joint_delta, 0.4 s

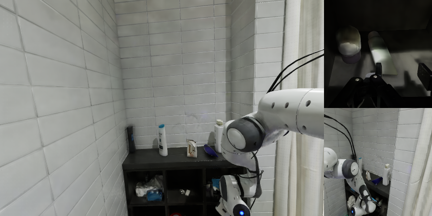R joints -7 87 -10 -81 -152 133 2, 629 -254 44, 72 -53 -45, -58 -81 2, 58. Camera 80 420 740, 89 -44 -13, -45 -89 -7

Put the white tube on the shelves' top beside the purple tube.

R537510472488472471557499
